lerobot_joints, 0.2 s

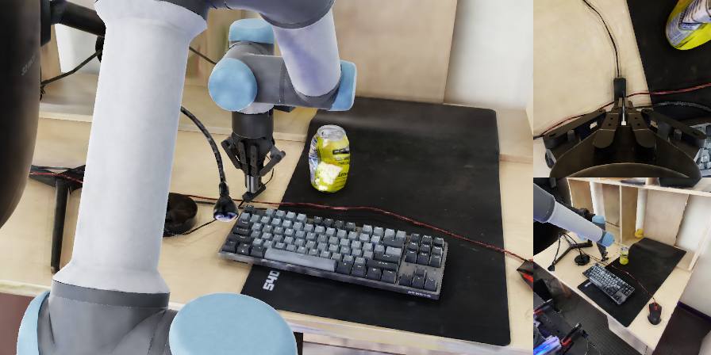R joints -183 -55 96 -131 -90 18, 646 102 44, 0 0 -100, -35 -94 0, 1. Camera -483 -107 712, 86 14 -50, 16 -99 0
{"j1.pos": -182.8, "j2.pos": -54.5, "j3.pos": 96.0, "j4.pos": -131.4, "j5.pos": -90.1, "j6.pos": 18.0, "grip.pos": 1}

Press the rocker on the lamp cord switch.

{"j1.pos": -182.7, "j2.pos": -54.5, "j3.pos": 96.1, "j4.pos": -131.5, "j5.pos": -90.1, "j6.pos": 18.0, "grip.pos": 0}
